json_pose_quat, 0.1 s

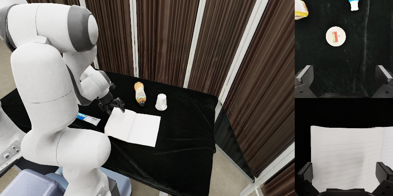R 390 -135 50, 11 -41 -91, 25 -87 42, 85. L 330 246 307, -1 2 -100, -100 1 1, 85. Camera -143 -579 792, 66 31 -68, 42 -91 0
{"right": {"position": [0.390, -0.135, 0.050], "rotation": [0.214, 0.967, 0.134, 0.029], "gripper": 0.085}, "left": {"position": [0.330, 0.246, 0.307], "rotation": [0.003, -0.704, 0.710, 0.011], "gripper": 0.085}}

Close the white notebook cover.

{"right": {"position": [0.387, -0.155, 0.097], "rotation": [0.266, 0.954, 0.133, 0.037]}}
